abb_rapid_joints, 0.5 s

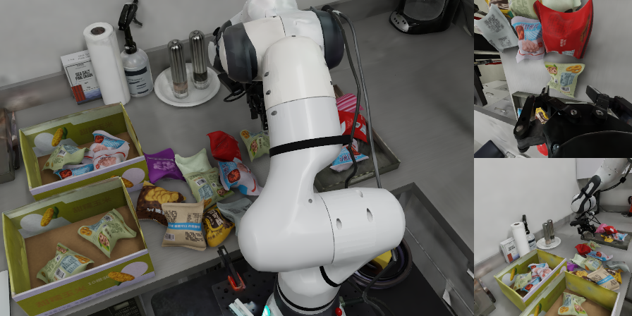R joints -13 55 -6 -84 1 119 77, 588 -188 77, -33 6 -94, 94 -7 -33, 88. Camera -301 267 1103, 59 -25 -76, -40 -92 -1
MoveAbsJ [-12.6,55.1,-5.6,-83.5,1.4,119.4,77.3], vmax, fine, tool0;
g_MoveTo 87.6;

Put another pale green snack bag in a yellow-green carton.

MoveAbsJ [-12.7,56.0,-5.6,-84.6,2.1,121.2,78.3], vmax, fine, tool0;
g_MoveTo 87.5;
